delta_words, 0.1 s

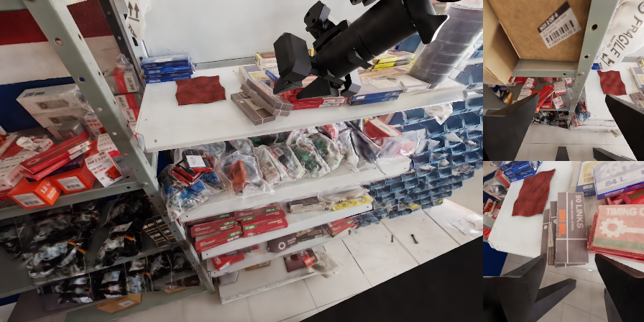R 96 176 362, -53 74 42, 84 37 39, 62. L -297 -60 236, -19 63 75, 97 -1 25, 86. Camera 232, 0 71 70, 100 0 0

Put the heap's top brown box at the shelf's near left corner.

R left 6 down 18 away 3 tipaway 0 open 1 L right 0
